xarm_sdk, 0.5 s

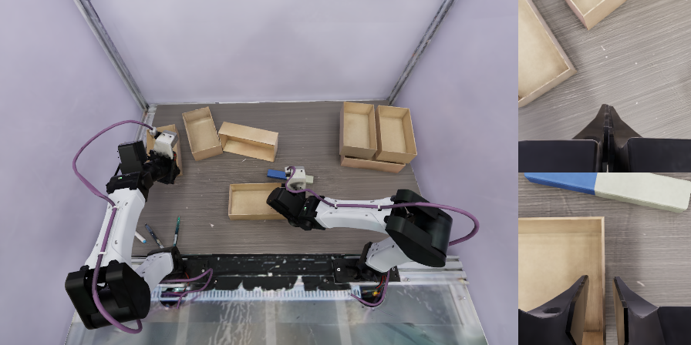R 236 -78 45, 77 -1 -64, 0 -100 1, 26. L 298 305 155, 71 -25 -65, -33 -94 0, 0. Camera -113 16 856, 49 2 -87, 0 -100 -3
right.set_servo_cartesian([236.4, -78.0, 45.1, 179.3, -50.4, 0.4])
right.set_gripper_position(248)
left.set_servo_cartesian([297.9, 305.3, 155.1, 179.9, -49.3, -19.5])
left.set_gripper_position(0)

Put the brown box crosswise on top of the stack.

right.set_servo_cartesian([227.0, -95.4, 93.3, 173.7, -46.1, 7.5])
right.set_gripper_position(0)
left.set_servo_cartesian([297.8, 305.2, 155.0, 179.9, -49.3, -19.6])
